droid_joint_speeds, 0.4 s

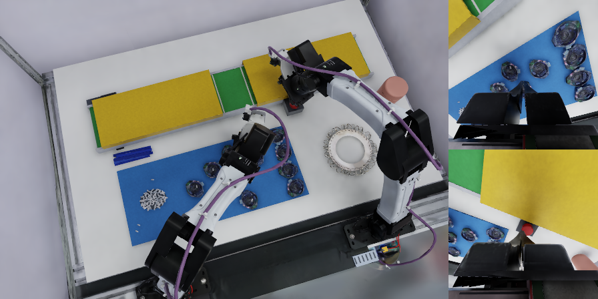R joints 16 118 96 -47 -4 -6, 427 -173 72, 32 17 -93, 40 -92 -3, 0. L joints -48 105 71 -26 -14 -18, 302 21 57, 50 -19 -84, -43 -90 -5, 2. Camera 44 151 1052, 28 -8 -96, -27 -96 0

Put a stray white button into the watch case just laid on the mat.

[0.00, -0.01, 0.00, 0.00, -0.01, -0.01, 1.00, -0.13, 0.23, 0.12, 0.09, -0.06, -0.10, 1.00]
